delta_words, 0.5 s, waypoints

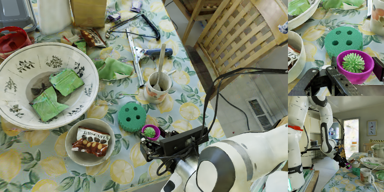R 130 644 203, -40 61 68, 91 17 38, 57. Camera 720, 15 88 46, 99 -17 0

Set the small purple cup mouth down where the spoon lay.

R left 56 up 9 away 12 tipnear 27 cw 3 tipleft 1 close 40
